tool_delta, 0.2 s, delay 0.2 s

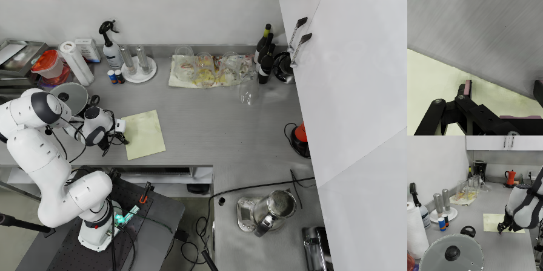R -456 1322 651, 13 99 10, -66 1 75, 76. Camera 1328, 0 89 45, 100 0 0

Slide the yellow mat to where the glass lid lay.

R515522504499499503499
